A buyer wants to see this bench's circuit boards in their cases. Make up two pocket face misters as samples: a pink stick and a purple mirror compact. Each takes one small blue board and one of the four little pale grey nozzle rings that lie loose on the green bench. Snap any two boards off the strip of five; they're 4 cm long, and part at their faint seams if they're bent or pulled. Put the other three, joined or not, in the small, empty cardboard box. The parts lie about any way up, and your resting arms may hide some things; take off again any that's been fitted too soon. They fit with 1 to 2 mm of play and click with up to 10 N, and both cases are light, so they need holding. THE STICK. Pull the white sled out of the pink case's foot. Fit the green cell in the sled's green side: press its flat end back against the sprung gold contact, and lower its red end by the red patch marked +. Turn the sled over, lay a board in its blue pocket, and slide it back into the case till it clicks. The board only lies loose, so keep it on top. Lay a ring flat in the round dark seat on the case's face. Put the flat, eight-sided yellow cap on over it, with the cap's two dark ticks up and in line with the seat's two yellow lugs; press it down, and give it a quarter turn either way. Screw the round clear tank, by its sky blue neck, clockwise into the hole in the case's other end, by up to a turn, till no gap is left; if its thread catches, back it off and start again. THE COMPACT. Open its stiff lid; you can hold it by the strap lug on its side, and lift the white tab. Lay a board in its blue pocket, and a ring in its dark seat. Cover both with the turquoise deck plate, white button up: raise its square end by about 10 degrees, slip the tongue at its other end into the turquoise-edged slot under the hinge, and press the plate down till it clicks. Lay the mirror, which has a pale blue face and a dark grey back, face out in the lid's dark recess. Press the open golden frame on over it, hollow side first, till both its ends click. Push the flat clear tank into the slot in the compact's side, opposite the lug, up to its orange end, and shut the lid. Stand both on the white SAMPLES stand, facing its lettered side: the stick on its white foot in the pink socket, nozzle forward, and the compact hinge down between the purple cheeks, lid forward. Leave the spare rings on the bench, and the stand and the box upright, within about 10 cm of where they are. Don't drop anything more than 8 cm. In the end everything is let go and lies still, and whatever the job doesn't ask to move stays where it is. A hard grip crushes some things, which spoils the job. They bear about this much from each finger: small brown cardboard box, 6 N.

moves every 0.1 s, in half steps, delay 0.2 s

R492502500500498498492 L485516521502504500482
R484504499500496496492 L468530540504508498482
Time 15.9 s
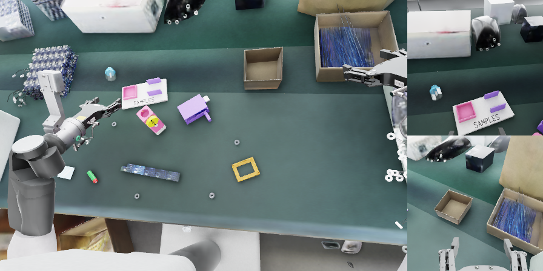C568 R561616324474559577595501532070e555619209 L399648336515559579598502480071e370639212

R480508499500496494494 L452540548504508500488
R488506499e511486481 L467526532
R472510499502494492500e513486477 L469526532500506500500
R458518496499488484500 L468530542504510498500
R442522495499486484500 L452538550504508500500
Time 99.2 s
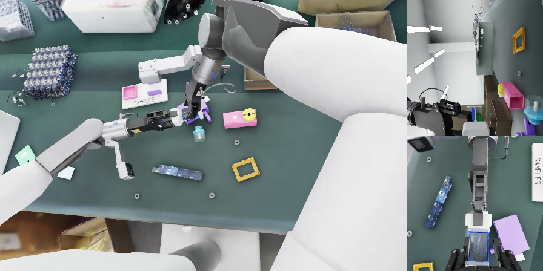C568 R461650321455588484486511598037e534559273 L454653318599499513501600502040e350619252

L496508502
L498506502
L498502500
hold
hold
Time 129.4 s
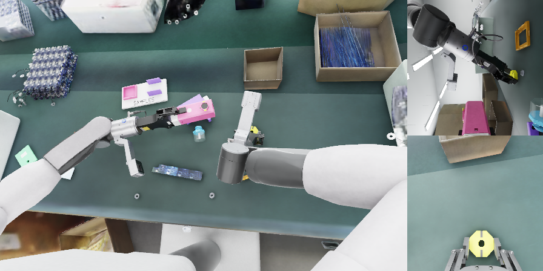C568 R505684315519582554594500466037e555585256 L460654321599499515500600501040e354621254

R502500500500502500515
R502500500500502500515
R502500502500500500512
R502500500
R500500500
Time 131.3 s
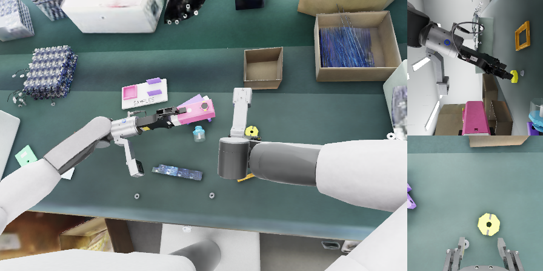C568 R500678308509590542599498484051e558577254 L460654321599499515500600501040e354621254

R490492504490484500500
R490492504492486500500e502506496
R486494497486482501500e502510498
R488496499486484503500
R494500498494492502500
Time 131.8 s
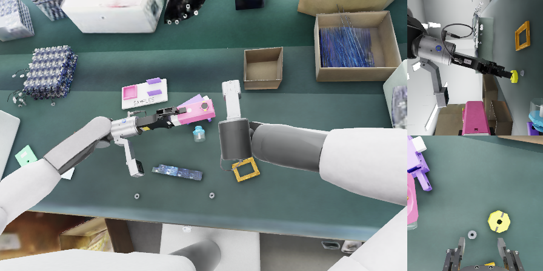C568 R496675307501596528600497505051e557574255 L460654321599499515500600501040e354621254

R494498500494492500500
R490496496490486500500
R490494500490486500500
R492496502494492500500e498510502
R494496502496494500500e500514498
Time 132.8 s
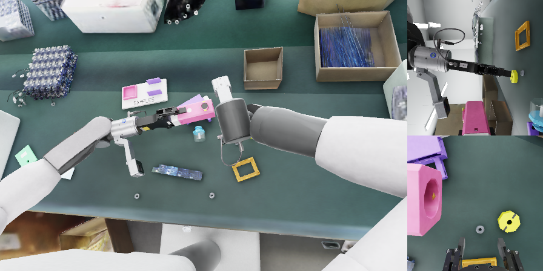C568 R493675306497598517598500519051e556575256 L460654321599499515500600501040e354621254

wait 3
R500504500500498500478
R500508500500500500478
R500512500498500500485
R500514502
R502514502
R502514500e502520496
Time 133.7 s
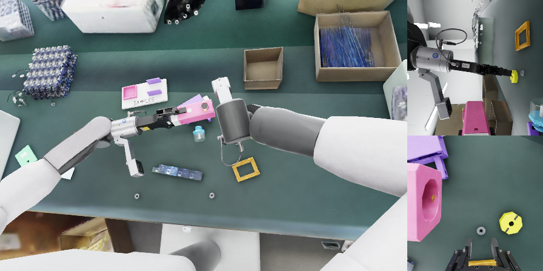C568 R493676307496598517598500519029e556576256 L460654321599499515500600501040e354621254

R502514500e502522494
R500514498
R502512500
R500512502
R500512502
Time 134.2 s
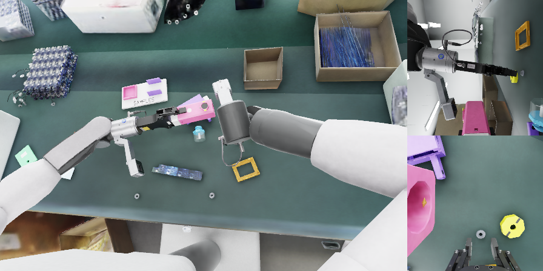C568 R493679307497599516598500520029e556579256 L460654321599499515500600501040e354621254

R500514500
R500512500
R500512502e500516496
R500512502e502518496
R500514500
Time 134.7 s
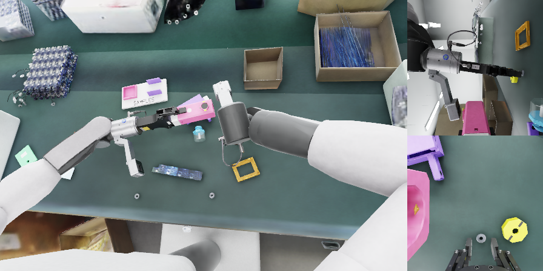C568 R493682308497599517598500520029e555581257 L460654321599499515500600501040e354621254

R502514500
R500510502
R500510500
R500510500
R500508500
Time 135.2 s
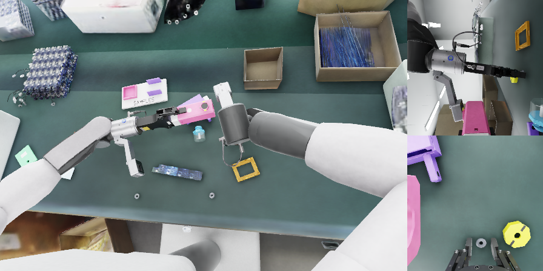C568 R493685308497599517598500520029e555583257 L460654321599499515500600501040e354621254

hold
hold
hold
R500502500502502500477
R500502500502502500477
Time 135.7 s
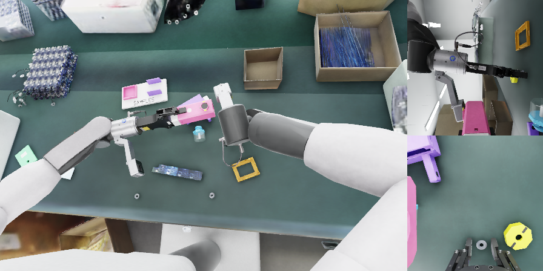C568 R493686308497599516598500520029e554584257 L460654321599499515500600501040e354621254

R502500496500500500487
R500500498500500500493
R500500498500500500493
R500500500500500500493
hold
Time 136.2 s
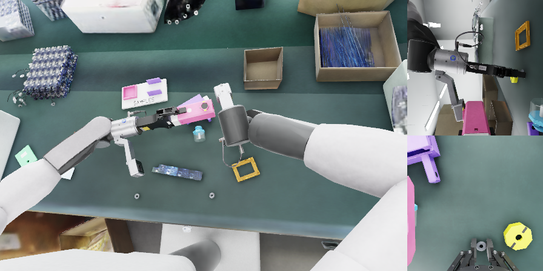C568 R493686308497598517598500519014e554584257 L460654321599499515500600501040e354621254

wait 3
R500492500
R500482500
R496460504500494502490
R492442508500488502490
R485422515500478502490
R479414519500470504490
R473408523502466506490e504476498
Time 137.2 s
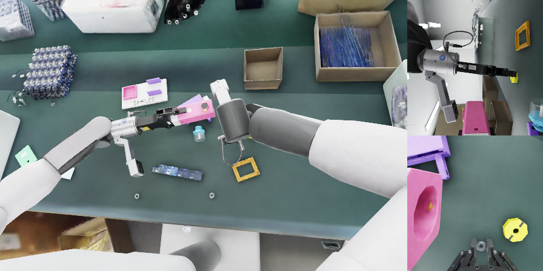C568 R492678308495599515597501526014e556580256 L460654321599499515500600501040e354621254

R475408523502464504490e502476500
R473408521502462504490
R473408523502462504490
R475420525502464504490
R475430525502464502490e477426521
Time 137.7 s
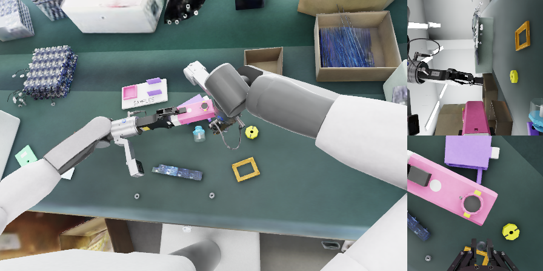C568 R485657310487599510583505556014e555573257 L460654321599499515500600501040e354621254

R477450527504462500490e469420524
R484460535508462496490
R481476529506464498490
R479486525504464498490
R483490523504466498490e459440520
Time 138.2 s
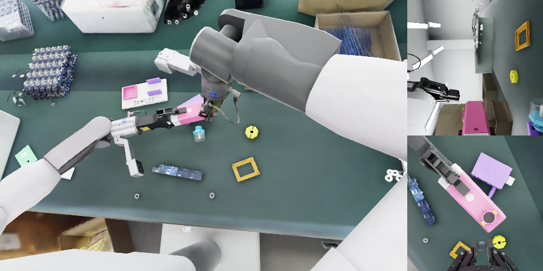C568 R479644316483598507558504582014e550560262 L460654321599499515500600501040e354621254

R485488523504472498490e459440516
R495486524506476496490
R497490516504488498490
R496494510502492498490
R492494510502488498490
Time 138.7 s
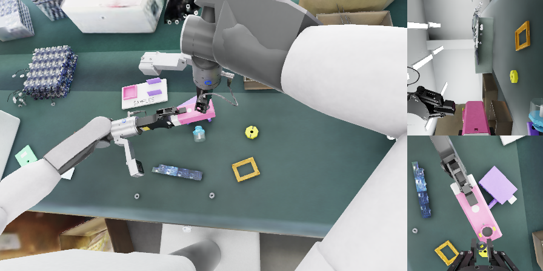C568 R475642320483598505534501594014e542551266 L460654321599499515500600501040e354621254

R491494514502486500490
R493494514502486500490
R495494512504488498490e482482505
R494494510504490498490e484484503
R496494508502494500490
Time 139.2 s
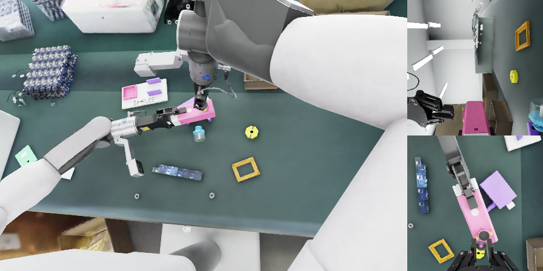C568 R473642322483599504524500597014e539548267 L460654321599499515500600501040e354621254

R500496506
R500496504
R500496504
R500496504
R500498504
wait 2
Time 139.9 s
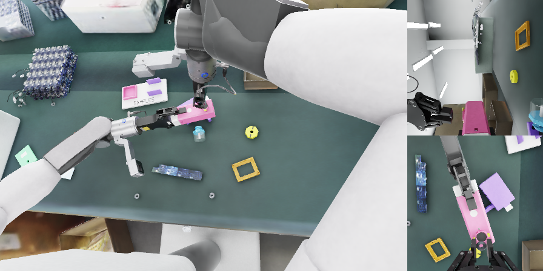C568 R473641323483599504520499598014e537547268 L460654321599499515500600501040e354621254

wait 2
R498504500
R498508500
R498516500
R498518500
R500518498
R500512498
R500512498
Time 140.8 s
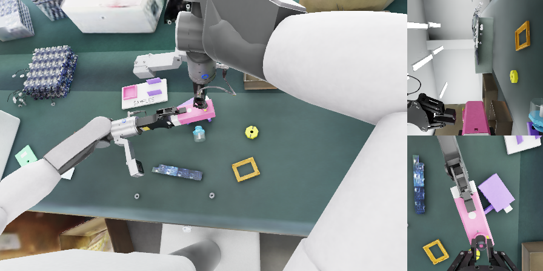C568 R472643323483598505520499598014e537548268 L460654321599499515500600501040e354621254

R500514498
R500516498
R500512498
R500508498
R500506500
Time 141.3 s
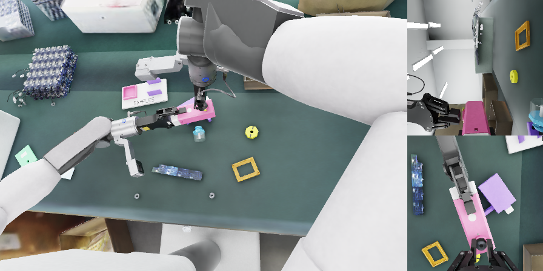C568 R472646323483598505520499598014e537549269 L460654321599499515500600501040e354621254

R502504500
R502504498
R502504498
hold
R500502498500500500514
R500502498500500500510
R500500498500500500507
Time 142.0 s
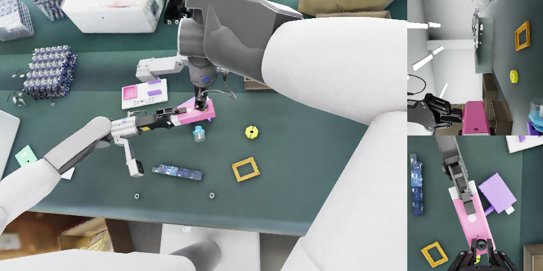C568 R472647323483598505520499598015e537549269 L460654321599499515500600501040e354621254

hold
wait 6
R500494500
R502486500
R508480498500496500500
R516478497500494500500
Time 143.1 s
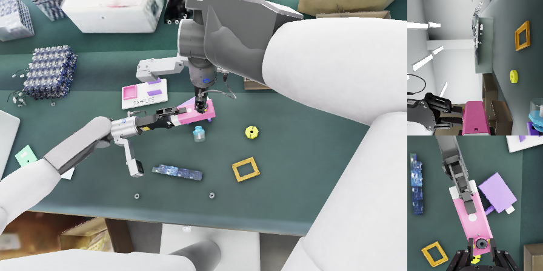C568 R473646323483599505520499598024e537549268 L460654321599499515500600501040e354621254

R532496496500486500500
R544514494500478500500
R551536487498476500500
R551548487498474500500e530530491
R545546488498478498500e528536493
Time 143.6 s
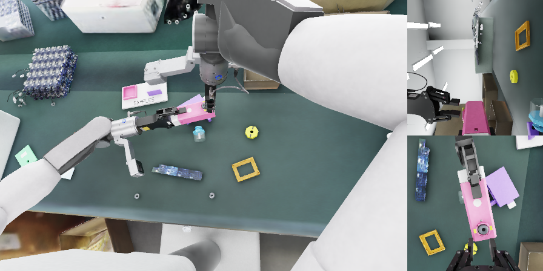C568 R479646322482598502507499600024e540548266 L460654321599499515500600501040e354621254

R543548488498480500500
R545550488498476502500
R547550488498478500500
R547550488498478498500e522540493
R547550488498476498500e524546491
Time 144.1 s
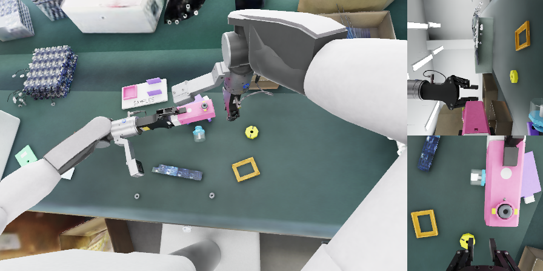C568 R490657319482598498484499599024e546554264 L460654321599499515500600501040e354621254

R541548488496482502500
R526530493498490502500
R524524495500492500500
R524524495500488498500
R526526493498490498500
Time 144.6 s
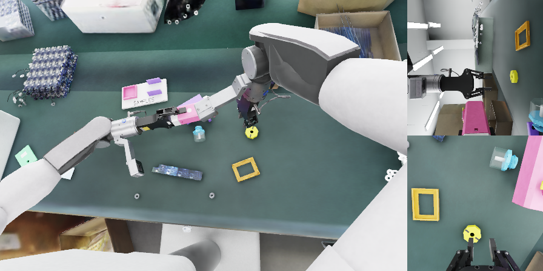C568 R499666317483598495468500595024e549561262 L460654321599499515500600501040e354621254

R520520495498492500500e510524496
R516518495500492500500e510524494
R510514498
R510512498500496500500
R512510499500496498500
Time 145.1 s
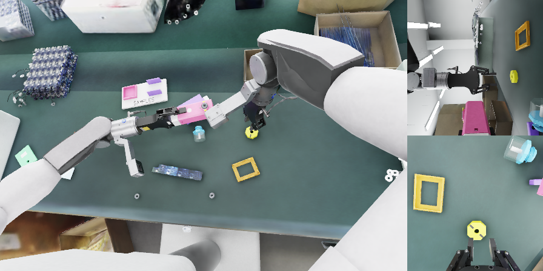C568 R504671315484598493460500592024e551565262 L460654321599499515500600501040e354621254

R512512497498496498500
R512512497498494500500
R510510498
R506506498
R504502500
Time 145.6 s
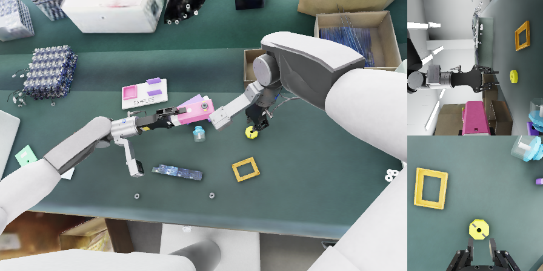C568 R506673315484598492457500590024e551565262 L460654321599499515500600501040e354621254

R504502500
R504502500
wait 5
R500504500500500500530
R498508500500500500530
R498512498500500500520
